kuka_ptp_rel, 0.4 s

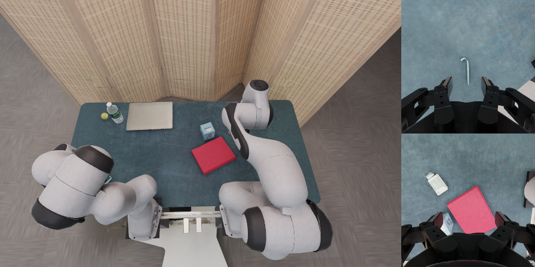R joints -1 -40 0 -154 0 113 45, 330 -260 305, -1 1 -100, -100 4 2, 85. L joints 32 -13 27 -169 11 148 43, 165 491 86, -7 -13 -99, -63 -76 15, 47. Camera -158 -26 1213, 46 -3 -89, -3 -100 2

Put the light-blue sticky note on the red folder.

L: PTP_REL {A1 -0.71, A2 -0.06, A3 0.73, A4 0.02, A5 0.26, A6 -0.02, A7 -0.30}
